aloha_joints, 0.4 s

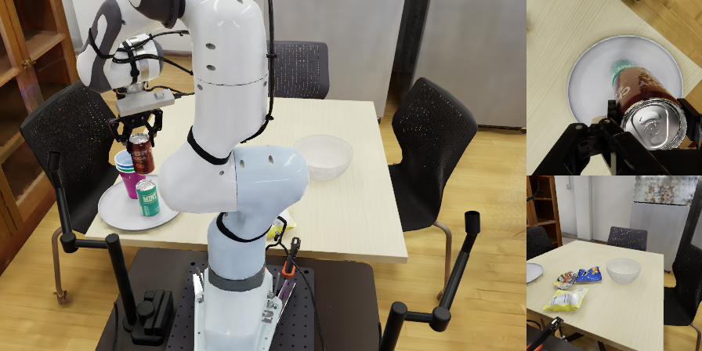R joints 12 2 27 -138 -1 138 0, 374 311 252, -2 0 -100, -61 79 1, 58. Camera -620 -103 919, 80 7 -60, 9 -100 0
[0.217, 0.041, 0.469, -2.406, -0.013, 2.417, 0.005, 0.67]

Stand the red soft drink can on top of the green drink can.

[0.228, 0.083, 0.461, -2.365, -0.065, 2.435, 0.064, 0.21]
